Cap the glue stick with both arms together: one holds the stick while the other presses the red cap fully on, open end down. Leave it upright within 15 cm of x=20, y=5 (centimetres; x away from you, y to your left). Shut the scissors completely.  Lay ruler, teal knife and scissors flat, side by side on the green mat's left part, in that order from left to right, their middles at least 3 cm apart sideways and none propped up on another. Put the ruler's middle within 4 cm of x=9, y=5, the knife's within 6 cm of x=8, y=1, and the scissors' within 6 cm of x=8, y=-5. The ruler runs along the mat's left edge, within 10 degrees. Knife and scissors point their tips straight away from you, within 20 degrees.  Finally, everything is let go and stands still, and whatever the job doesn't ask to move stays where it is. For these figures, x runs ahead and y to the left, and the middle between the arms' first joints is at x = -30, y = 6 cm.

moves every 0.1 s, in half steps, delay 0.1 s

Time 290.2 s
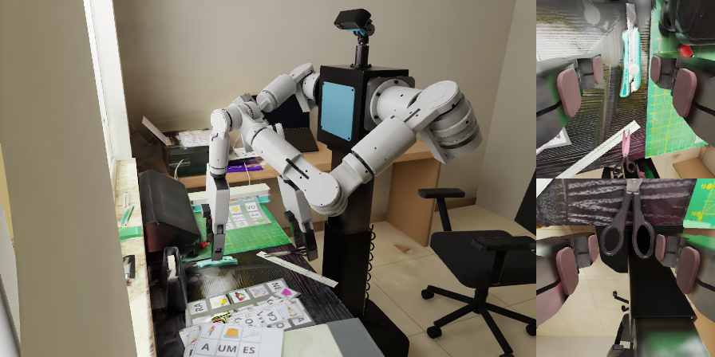C520 R532675547522597508469499595091e486576617 L454657520489598519474479594075e531585464

R501500498502500501471
L500500500500500500506
hold
hold
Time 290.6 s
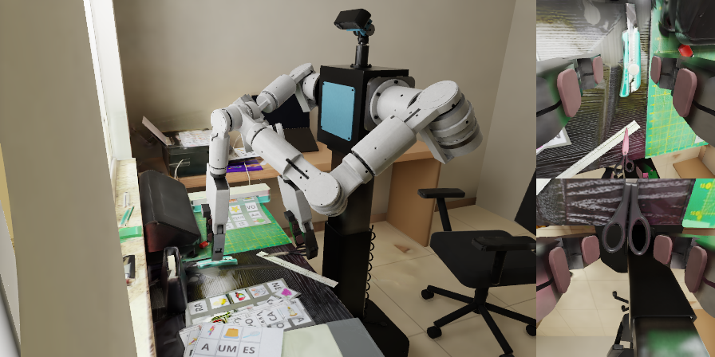C520 R532675547522597508469499595065e487576617 L454657520489598519474479594073e531585464

hold
R500500500502500501506 L500500500500500500505
hold
hold
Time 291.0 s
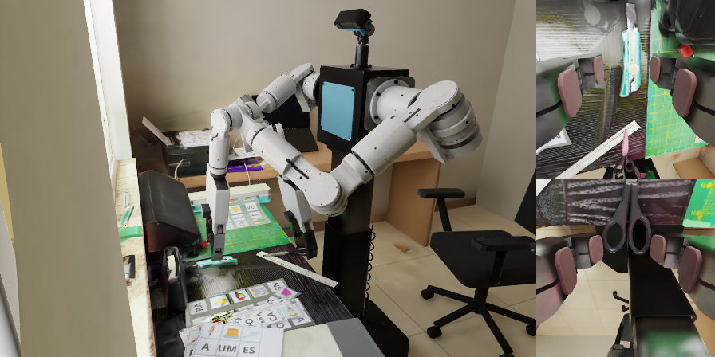C520 R532675547522597508469499595062e487576617 L454657520489598519474479594072e531585464

L500500500500500500506
hold
hold
hold
